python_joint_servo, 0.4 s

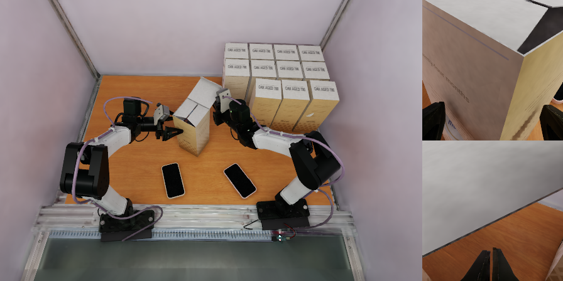R joints 33 90 47 26 3 1, 402 -60 196, 84 46 -29, 48 -88 0, 3. L joints -10 92 50 2 68 33, 321 88 186, 11 -96 -24, -99 -13 7, 69. Camera -183 14 945, 48 -5 -87, -8 -100 2
right.servo_j([0.574, 1.569, 0.819, 0.452, 0.057, 0.019])
right.gripper.move(0.003)
left.servo_j([-0.175, 1.599, 0.871, 0.043, 1.194, 0.579])
left.gripper.move(0.069)

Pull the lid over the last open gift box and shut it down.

right.servo_j([0.613, 1.460, 1.054, 0.115, 0.107, 0.029])
left.servo_j([-0.170, 1.605, 0.891, 0.089, 1.234, 0.580])
left.gripper.move(0.070)
